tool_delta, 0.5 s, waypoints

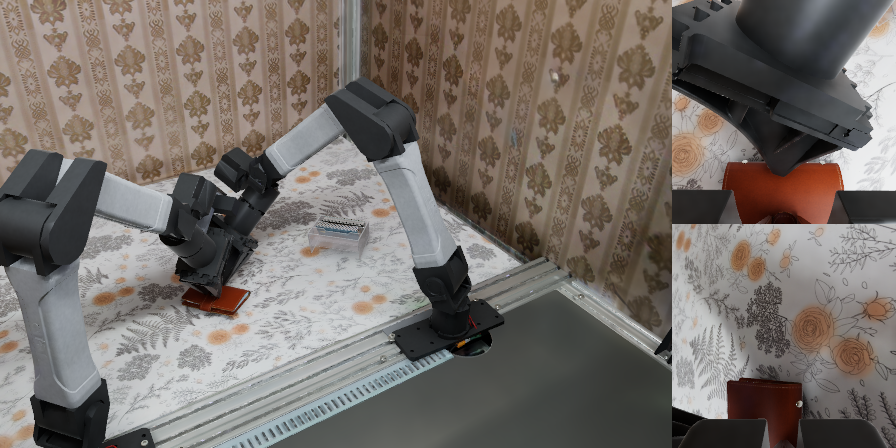R -207 736 930, -60 70 -38, 23 61 76, 0. L -223 729 884, 19 82 54, 95 -2 -31, 19. Camera 762, 0 55 84, 100 0 0

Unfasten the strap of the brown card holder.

R495509503496499500500 L514497490501505501495
